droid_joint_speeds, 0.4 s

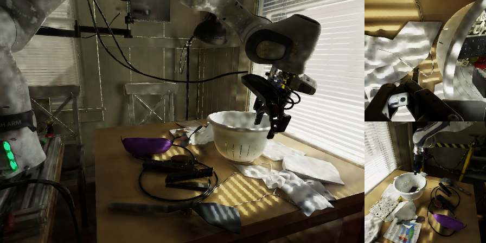R joints -13 50 -4 -76 26 119 -23, 715 -126 154, 2 33 -94, 8 94 33, 70. Camera 183 -690 387, 38 88 -27, 92 -39 1

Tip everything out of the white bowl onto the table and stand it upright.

[0.01, 0.07, 0.03, -0.01, 0.02, 0.10, -0.03, 0.40]
